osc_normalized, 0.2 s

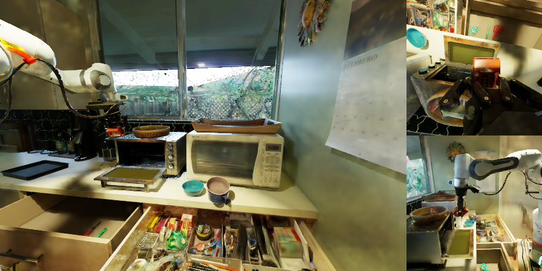R 525 247 547, 14 1 -99, -49 87 -6, 57. Camera 25 -580 689, 86 48 -19, 49 -87 0

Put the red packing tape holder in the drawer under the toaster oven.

[-0.133, 0.078, -0.104, -0.024, 0.021, -0.027, 0.59]
